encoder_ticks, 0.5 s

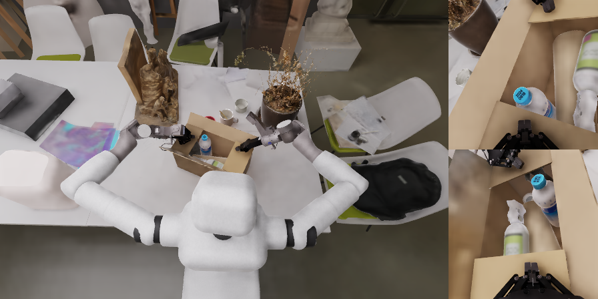R joints 81 55 -89 -93 80 42 41, 424 -58 231, -3 81 -59, 82 -32 -47, 0. L joints -93 65 107 -90 -45 -12 -45, 488 163 227, 25 -78 -57, -92 0 -40, 0. Camera -140 2 1215, 49 0 -87, 3 -100 1
2975,2669,1040,989,2962,2524,2520,0,991,2785,3269,1021,1541,1907,1533,0

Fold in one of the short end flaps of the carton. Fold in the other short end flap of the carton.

2972,2665,1039,988,2958,2519,2510,0,991,2784,3269,1022,1541,1907,1533,0
